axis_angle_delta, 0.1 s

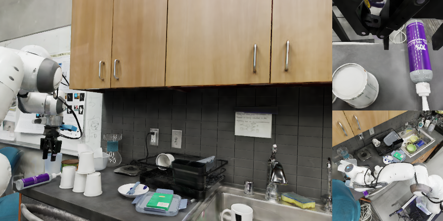R 539 413 129, -7 1 -100, 11 99 0, 65. Camera -173 -529 381, 91 41 1, 41 -91 3

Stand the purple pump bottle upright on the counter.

position: -0.3 0.8 -0.6; rotation: 0.05 0.43 0.90 0.9; gripper: 6.5
